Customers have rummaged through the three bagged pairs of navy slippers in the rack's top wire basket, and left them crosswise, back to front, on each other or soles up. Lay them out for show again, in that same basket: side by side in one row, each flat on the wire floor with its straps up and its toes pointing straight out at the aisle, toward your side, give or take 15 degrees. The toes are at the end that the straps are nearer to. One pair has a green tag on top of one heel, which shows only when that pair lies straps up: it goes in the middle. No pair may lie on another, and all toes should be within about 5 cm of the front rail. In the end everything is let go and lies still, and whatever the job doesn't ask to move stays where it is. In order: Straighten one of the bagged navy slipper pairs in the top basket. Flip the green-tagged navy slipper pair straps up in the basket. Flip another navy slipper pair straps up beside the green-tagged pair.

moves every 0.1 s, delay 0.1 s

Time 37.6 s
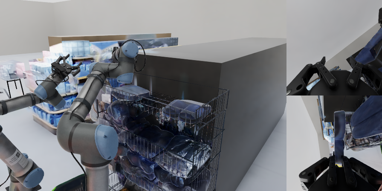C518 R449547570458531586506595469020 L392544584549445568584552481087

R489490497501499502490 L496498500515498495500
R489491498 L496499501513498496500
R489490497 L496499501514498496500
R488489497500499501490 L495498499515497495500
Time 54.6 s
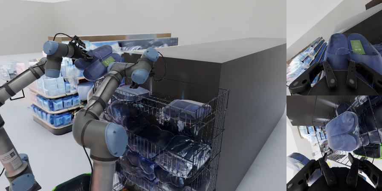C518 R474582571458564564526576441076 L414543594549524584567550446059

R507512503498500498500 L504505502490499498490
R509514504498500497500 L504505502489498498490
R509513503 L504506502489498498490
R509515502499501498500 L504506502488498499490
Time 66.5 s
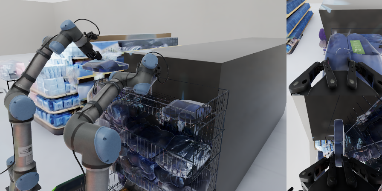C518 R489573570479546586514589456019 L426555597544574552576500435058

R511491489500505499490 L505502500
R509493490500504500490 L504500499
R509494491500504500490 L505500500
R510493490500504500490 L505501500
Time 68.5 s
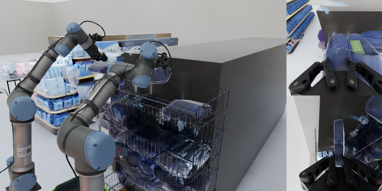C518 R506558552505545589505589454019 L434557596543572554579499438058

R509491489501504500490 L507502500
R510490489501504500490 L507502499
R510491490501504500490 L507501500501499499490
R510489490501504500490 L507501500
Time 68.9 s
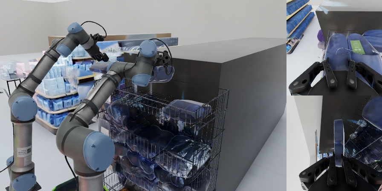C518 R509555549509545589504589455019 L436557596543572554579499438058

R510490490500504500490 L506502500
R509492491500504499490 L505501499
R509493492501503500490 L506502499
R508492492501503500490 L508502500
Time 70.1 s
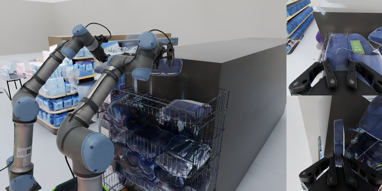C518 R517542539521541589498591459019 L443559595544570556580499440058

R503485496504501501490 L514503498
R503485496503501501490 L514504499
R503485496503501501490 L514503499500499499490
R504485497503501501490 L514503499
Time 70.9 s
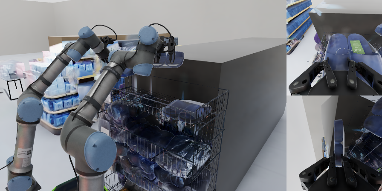C518 R519532536522534592496594466019 L452560594543568558581499441058

R497489507504498501490 L518504498501500498490
R497489507504498501490 L518503499
R496488507504498501490 L517503498501500498490
R495488508504497501490 L518504498
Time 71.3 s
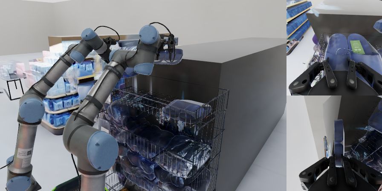C518 R517528538520530593496595470019 L457561593545567559581498441058

R496488508504498501490 L517504498502500499490
R497491507503498500490 L514502499
R497492508503498500490 L514503498502500498490
R497494510 L515503498
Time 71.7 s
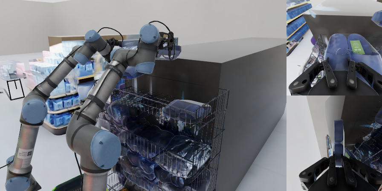C518 R515523540516525595496597475019 L463562593546565561581498441058

R497495512502498500490 L518504497502500497490
R497495512502499500490 L517501497502500497490
R497495512503498500490 L518504497501501497490
R496494513 L516502498501501498490
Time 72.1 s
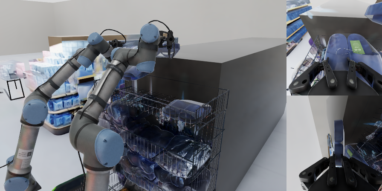C518 R514521544514522596497598478019 L469563592548562562581497441058

R497494512502498500490 L517503498501501498490
R498496511 L515502498
R498497510502499500490 L514504497501500498490
R497497510 L514505497
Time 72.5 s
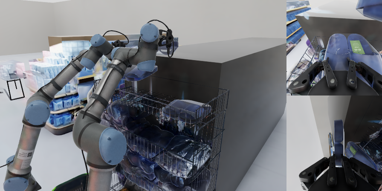C518 R513518548512520597497598481019 L474564591550560562580496440058

R498497510502499499490 L516508497501501499490
R498497510502499499490 L516505497
R498497511 L517508497500502499490
R497497511502499500490 L517508496
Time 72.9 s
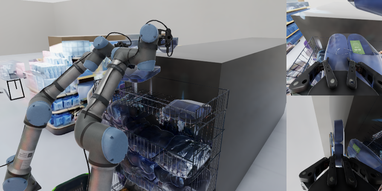C518 R512517550512517598498599483019 L479565590551559562579495439058

R498497511 L516508497500501498490
R498498509502500500490 L513506497
R498498508 L512508497500501499490
R498499507502500500490 L512509496
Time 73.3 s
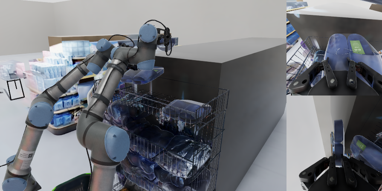C518 R510515554511515598499599485019 L484568589553558562579494438058

R497496505 L514512496499502500490
R498498506502499500490 L514512496499502501490
R498497506 L514512496
R497498507502500500490 L514512496499502501490
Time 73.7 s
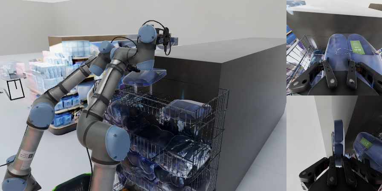C518 R509514556511512599499599488019 L489572588554559560577493437058

R497498507 L513512496
R498499505 L511509496499502500490
R497498502501500500490 L510511496
R497501503 L509513495499502500490
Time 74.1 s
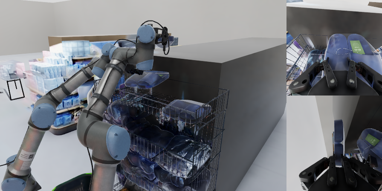C518 R508512557511511599499599489019 L492575587555560559576493436058

R496501502 L510516494
R496499500 L509513493499502501490
R496500500500499500490 L509512493
R496500501 L509513494499502501490
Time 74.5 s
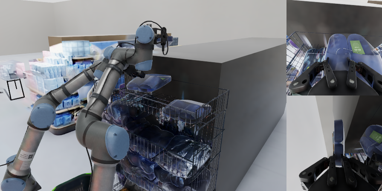C518 R506512558511510599499599490019 L496580585556561557575493434058

R496500501 L509515494
R497500500 L507512495
R497501499 L505510494499500501490
R497502498 L504511494499500502490
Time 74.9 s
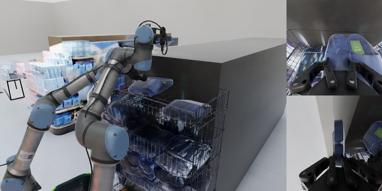C518 R505512558510510599499599490019 L499585583556562555574493433058

R497502497 L505514493498500503490
R497501496499499500490 L505517494498500504490
R496502496 L505517494498500504490
R496502496 L505516493499500503490
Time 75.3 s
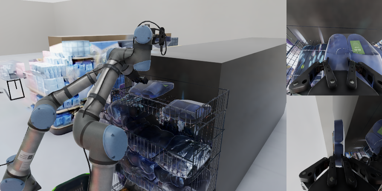C518 R503513557509510599499599490019 L500589581554565554574494433058

R498504497499500500490 L505515493499500503490
R498501498 L505514494
R498502498498500500490 L504513496499500503490
R497502497 L503512497499500503490
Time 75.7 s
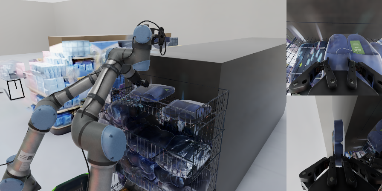C518 R502513555509511599499599489019 L501594579552567553574496433058

R497502496 L502512497499499503490
R498502496 L502511497499499502490
R499502497499500500490 L502510497499499502490
R499502497 L502510498
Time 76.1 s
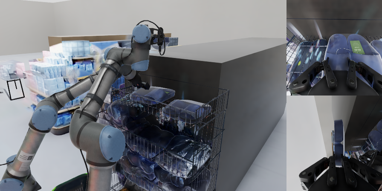C518 R501514554509513599499599487019 L502597578549569553575497434058

R499501497 L502509498499500502490
R499501498 L502508498
R499501498 L501505497499500502490
R499502498499500500490 L502507498
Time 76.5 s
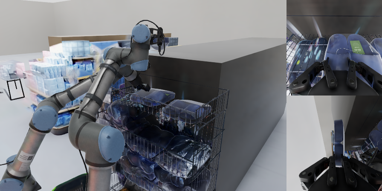C518 R501514553509513599499599487019 L502600577548571552575498434058

R499501498 L502505498
L502506499
R500501499 L501504498500500501490
L500504499
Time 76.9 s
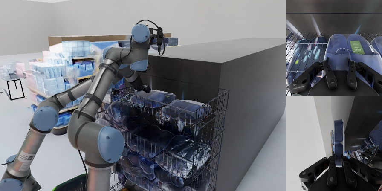C518 R500514553509514599499599486019 L503602576547572552575498434058

R500501499 L500502498
R500501499 L501504499499500501490
L501503499
R499501499499500500490 L501503499
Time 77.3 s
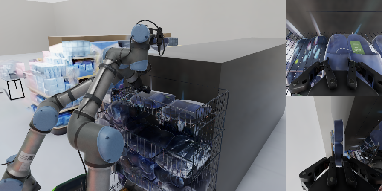C518 R500515552509514599499599486019 L503603576546573551575499434058

L501505500
R499500499 L501503499500499501490
R500502500 L501503499
L501502499
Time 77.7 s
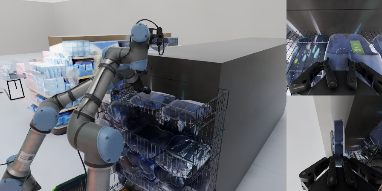C518 R500514552509515599499599485019 L503605576545573551575499434058

R499502499 L501505499
L501503499500500501490
L500502499
hold
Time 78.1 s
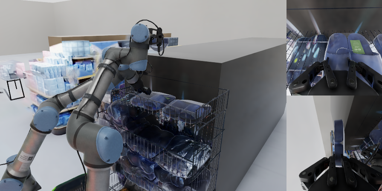C518 R500515551509515598499599485019 L503605576544574551576500435058

L501502499
hold
hold
hold
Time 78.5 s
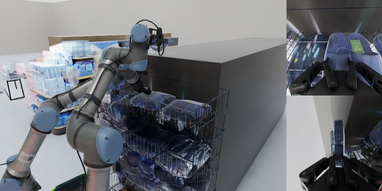C518 R500515552509515598499599485019 L503605575544574551576500435058

hold
L500501500500500500522
L500501500500500500522
L500500500500500500522
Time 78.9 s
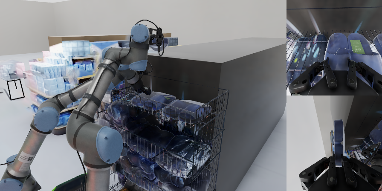C518 R500515551509515598499599485019 L503606575544574551576500435062

L499499500500500500515
hold
hold
hold
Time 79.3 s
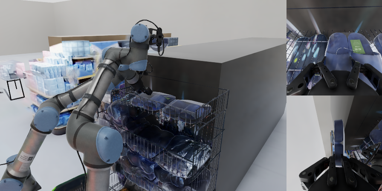C518 R500515551509515598499599485019 L503606575544574551576500435080

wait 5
R498499500 L497495499501501499500
R495499500500499501490 L494490498502502498500
R493499500 L492486497503503498500
R492499500500498501490 L492486497503503498500
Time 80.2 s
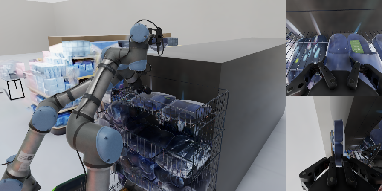C518 R499515552508515599499599485019 L502604575545573552575500434080

R492499500500498500490 L491487496503502498500
R493499500500497500490 L491487496503502497500
R492498500 L491486496503502497500
R495499500 L495491498502502498500
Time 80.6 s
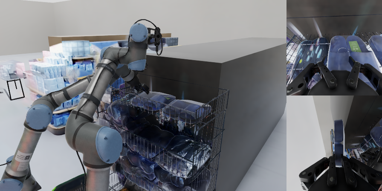C518 R496514551505515599499599485019 L499598574549569553573501432080

R496500501499499501490 L494491499503502498507
R496500500 L493491501505503498507
R494499500500498501490 L490487502507504497506
R494500501 L490486503507504497500
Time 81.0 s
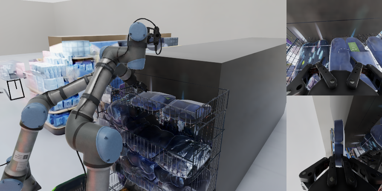C518 R494514551504515599498599485019 L496595573553565555571502429087

R493499501500498500490 L491486503506504497500
R495499500 L493490502505503497500
R496499500500499501490 L493491502505503498500
R495500501500499501490 L492490503506502498500
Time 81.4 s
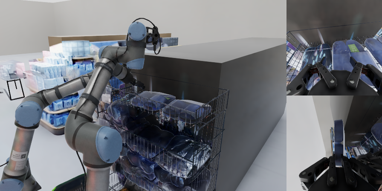C518 R492513551502515599499599485019 L493590574558558557567505426087

R493499501500498501490 L490487504508503498500
R493499501 L490488504508503498500
R494499500500498500490 L490488504508503498500
R494500501 L489488504508502499500
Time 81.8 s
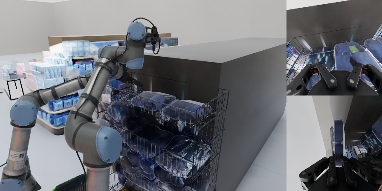C518 R490513551500515599498599485019 L490586575561552559565509424087

R494499500500498500490 L489488504509502500500
R494499501 L489488504509502500500
R494499501500498501490 L489488505509502500500
R494500501 L490489505508501500500
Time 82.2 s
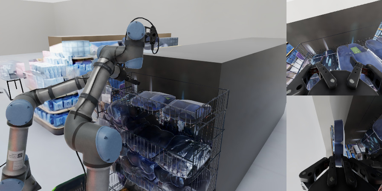C518 R488513552498515599498599485019 L486581577564544563563518424087

R494499500500498501490 L489489504509501501500
R494500501 L489489504509501501500
R494499500501498501490 L488489504510501502500
R494500501 L489489504510500502500
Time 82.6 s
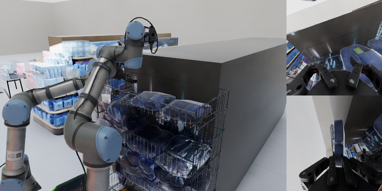C518 R486512552496515599498599485019 L482578578564538566561526425087

R494499500 L491491504508500501500
R494499500500499500490 L491491503508500501500
R494500500 L490491503508500502500
R494499500500498500490 L488490504510500503500
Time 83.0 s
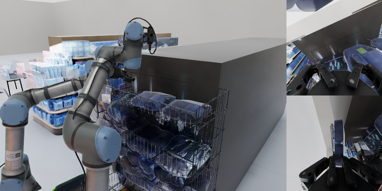C518 R483512552495514599497599486019 L479574579564532570561535428087

R494499501 L488489504510500502500
R495499501500498500490 L491492503508500501500
R495500501 L491492503508500501500
R495500500500498501490 L490492503508501502500
